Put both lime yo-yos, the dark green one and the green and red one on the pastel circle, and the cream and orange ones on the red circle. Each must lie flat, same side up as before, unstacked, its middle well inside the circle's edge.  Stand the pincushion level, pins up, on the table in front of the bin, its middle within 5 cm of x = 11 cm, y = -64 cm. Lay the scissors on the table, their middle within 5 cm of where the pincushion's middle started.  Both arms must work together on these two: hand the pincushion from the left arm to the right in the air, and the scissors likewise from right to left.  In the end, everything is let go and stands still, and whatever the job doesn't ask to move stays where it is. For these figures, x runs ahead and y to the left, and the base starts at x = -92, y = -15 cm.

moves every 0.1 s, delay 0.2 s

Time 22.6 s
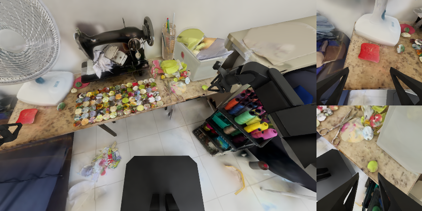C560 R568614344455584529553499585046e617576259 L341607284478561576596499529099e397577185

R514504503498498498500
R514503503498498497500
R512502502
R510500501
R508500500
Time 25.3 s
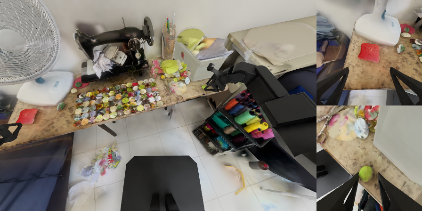C560 R567622350456586525550499587046e613575268 L341607284478561576596499529099e397577185

R492505498
R492503498
R492502498
R492503498
R493502498
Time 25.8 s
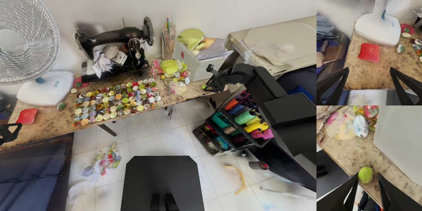C560 R567623351456586525550499587046e612576268 L341607284478561576596499529099e397577185

R496502498
hold
hold
hold
R499501499500500500468
R500501499500500500468
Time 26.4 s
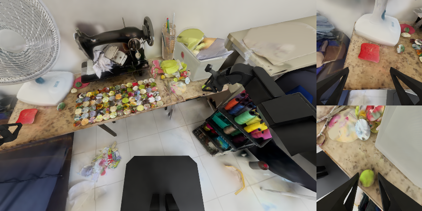C560 R565623351455586525549500587046e611576268 L341607284478561576596499529099e397577185

R500501499500500500481
R500501499500500500491
R501500499500500500491
R500499500500500500491
hold
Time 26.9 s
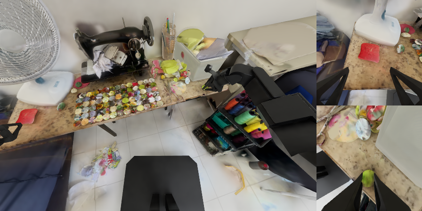C560 R565624350455586525549500587024e611576268 L341607284478561576596499529099e397577185

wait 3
R500496500
R500493500
R503488499
R506483498
R511476496
R519471495
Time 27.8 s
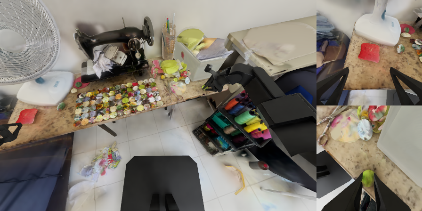C560 R564622349455586523548502587024e612576268 L341607284478561576596499529099e397577185

R503480494502504498490
R481491494502507499490
R460498489501505501490
R453497493501505501490
R456493498502505501490
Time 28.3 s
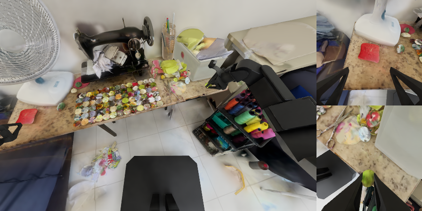C560 R564616347458587527556501583024e613577264 L341607284478561576596499529099e397577185

R459492500503505501490
R461495502502506501490e481510505
R461496502501506501490e482507508
R467497502501503499490
R471494503502502500490
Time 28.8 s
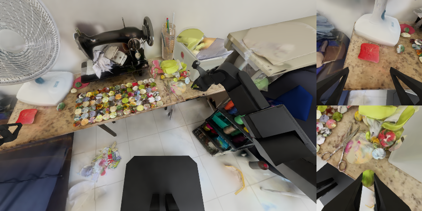C560 R545617346462587532567502574024e602586264 L341607284478561576596499529099e397577185

R480498507
R486500509
R491503510
R496500510e502491511
R499501508e505491509
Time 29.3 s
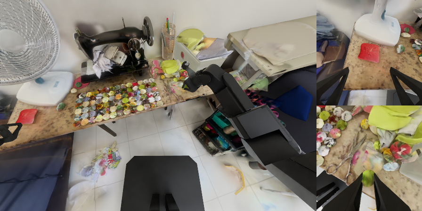C560 R534618347463586534569501572024e596589266 L341607284478561576596499529099e397577185

R502502506
R509505505
R509504505
R509505504
R508507504
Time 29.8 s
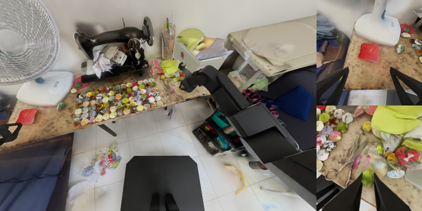C560 R531620348462586534569502572024e595589268 L341607284478561576596499529099e397577185

R508505503
R508502502
R507500502
R507500503
R507500503
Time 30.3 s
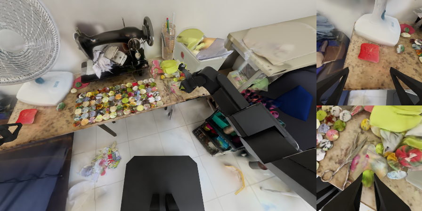C560 R531622349462586535569502572024e595588268 L341607284478561576596499529099e397577185

R507500503
R507500502
R505498503
R502498502
R500497502
R500497502
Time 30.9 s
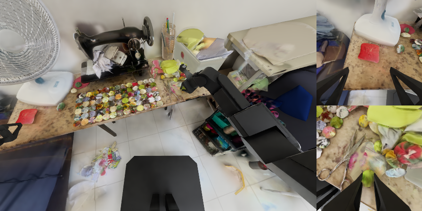C560 R533623349463586534570501572024e596588268 L341607284478561576596499529099e397577185

R500498502
hold
hold
hold
hold
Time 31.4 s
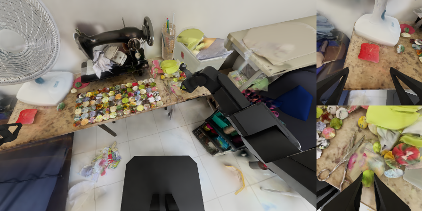C560 R533622350463586535570501572024e596588269 L341607284478561576596499529099e397577185

R500499500500500501523
R500499500500500501523
R500499500500500500516
R501499500
hold
hold
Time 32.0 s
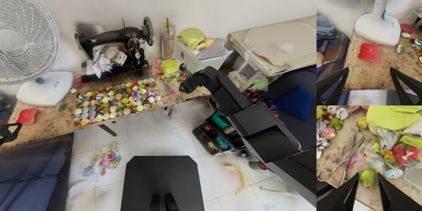C560 R533622350463586535569501572046e596588269 L341607284478561576596499529099e396577185

hold
R500495500 L497503509500504501500
R500491500 L493507519500508501500
R500486500 L488512523498509500500
R499481500 L487514523498509499500
R506477494 L490519521498505499500
R513477488 L492523520
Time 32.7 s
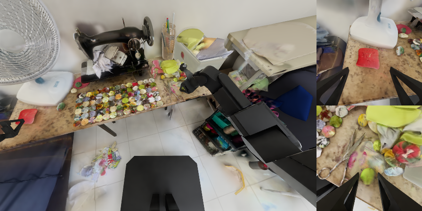C560 R534622349465588533569501572046e597587268 L339609292486559579599500517099e391574191

R519477482 L498523516
R517482478e526491484 L499521510
R510487480e523490488 L498515505
R509489483 L499511504
R502491484 L499509504
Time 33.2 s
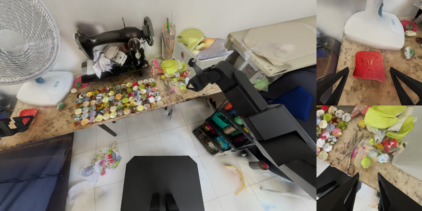C560 R542612344464587535571501571046e604585265 L337617299489560579599500515099e386573200

R501493484 L499508504
R504495486e514491493 L500507503
R505494490e515488496 L500505502
R504496490 L500505502
R498494492 L500504503
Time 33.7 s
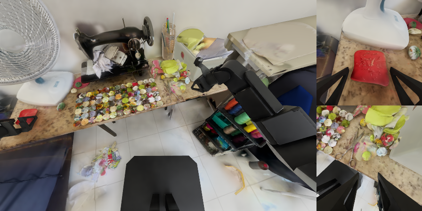C560 R546608340464586535571501571046e611581262 L336621300488560579599500515099e386574203

R494495494 L500506502
R496497495e507491502 L500508502
R497498496e508490503 L500507501
R498497497 L501504501
R495495499 L501502502
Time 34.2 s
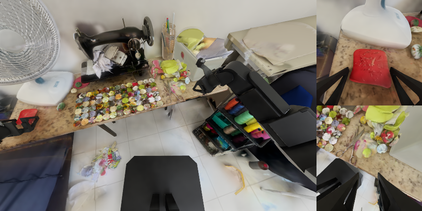C560 R547607338464587534570501571046e614578261 L336623300488560579599500515099e386574204

R493496498 L501502501
R495497498 L501502501
R497498499 L501501501
R497499499
hold
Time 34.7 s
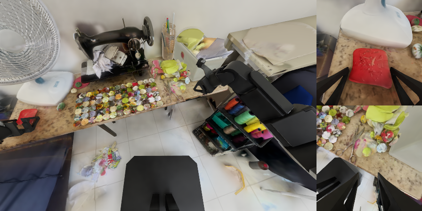C560 R547607337464587535570500572046e616576262 L336623300488561579599500515099e386574204

hold
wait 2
L500500500500500500463
L500500501500500500463
L500500500500500500477
L500499500500500500487
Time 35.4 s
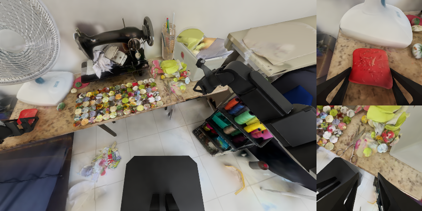C560 R547607337464587535570500572046e616577262 L336624301488561579599500515081e386574204

L500500499500500500487
L500499500500500500487
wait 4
R484498498501494504508 L500496500
R469497496502487507508 L500492500
R475499498501490505505 L500492500
R477501499501491505509 L500484500
R475502499501489506509 L500478498
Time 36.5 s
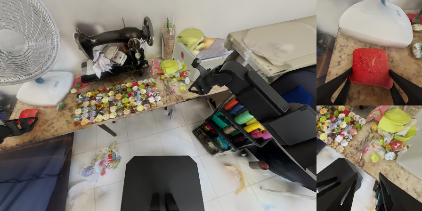C560 R538604336454583532560502580053e614577263 L337624301489562578599500514076e386574204

R480504499500492505505 L498479498
R478503500500492505508 L499472495
R475503498501489506508 L500464491
R479503500500492505505 L499467492
R480504501500493504509 L514479502502507502490
